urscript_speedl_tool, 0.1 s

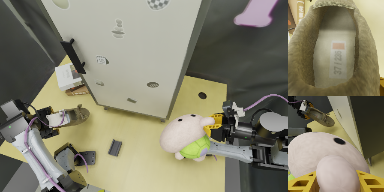R 230 545 199, -87 35 35, 47 35 81, 35. L -414 675 261, -3 89 46, 30 45 -84, 73. Camera 889, 0 86 50, 100 0 0

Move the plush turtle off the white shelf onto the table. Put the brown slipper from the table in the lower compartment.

speedl(in_tool([-0.003, -0.036, 0.084, 0.17, -0.31, 0.00]), a=5) # right
rq_move(255) # right
speedl(in_tool([0.000, 0.000, 0.000, 0.00, 0.00, 0.00]), a=5) # left
rq_move(168) # left
